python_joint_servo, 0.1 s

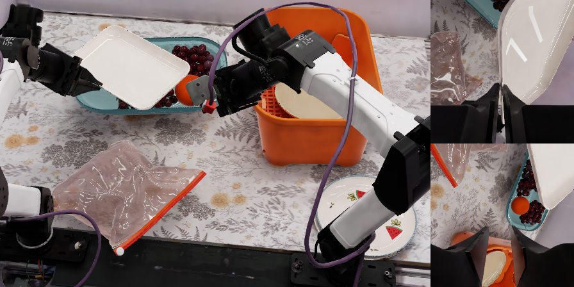R joints 49 70 78 -56 -21 -78, 190 -39 277, 13 69 -71, 66 48 59, 30. L joints 1 56 59 -53 21 -65, 246 219 238, 61 -35 -71, 61 -38 70, 3. Camera -694 -139 1145, 66 8 -74, 12 -99 0
right.servo_j([0.853, 1.224, 1.362, -0.979, -0.374, -1.360])
right.gripper.move(0.030)
left.servo_j([0.019, 0.975, 1.034, -0.930, 0.367, -1.135])
left.gripper.move(0.003)

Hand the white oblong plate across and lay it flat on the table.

right.servo_j([0.845, 1.225, 1.375, -0.981, -0.391, -1.359])
right.gripper.move(0.031)
left.servo_j([0.190, 0.878, 0.967, -1.014, 0.343, -1.121])
left.gripper.move(0.000)
